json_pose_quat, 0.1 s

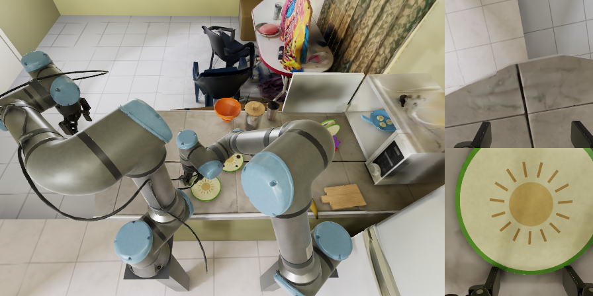R 328 162 8, 0 0 -100, -82 57 0, 66. L 430 581 242, 0 0 -100, 99 -17 0, 79. Camera -191 47 997, 57 -2 -82, -1 -100 1
{"right": {"position": [0.328, 0.162, 0.008], "rotation": [0.000, -0.462, 0.887, 0.002], "gripper": 0.066}, "left": {"position": [0.430, 0.581, 0.242], "rotation": [0.000, 0.765, 0.645, 0.002], "gripper": 0.079}}

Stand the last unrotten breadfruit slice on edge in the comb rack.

{"right": {"position": [0.320, 0.149, 0.009], "rotation": [0.001, -0.462, 0.887, 0.002]}, "left": {"gripper": 0.080}}
